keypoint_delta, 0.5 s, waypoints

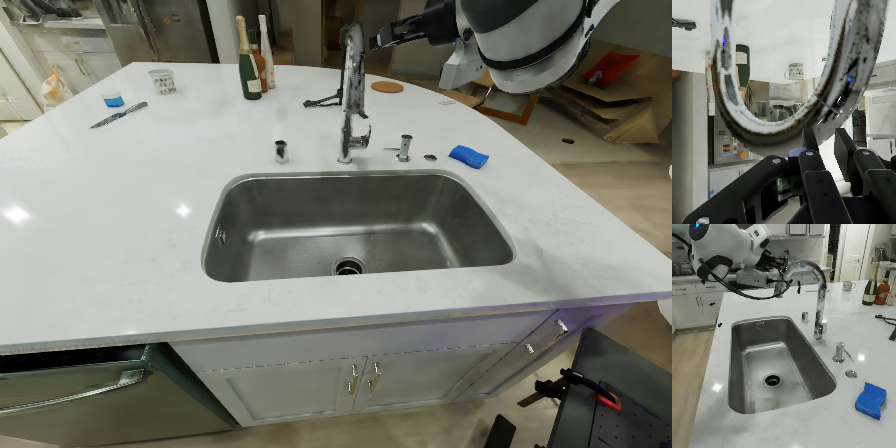R 87 100 628, -67 37 65, -70 0 -72, 18. Camera 474, 3 68 73, 100 -4 0

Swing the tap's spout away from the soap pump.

R486507505497501497504501503
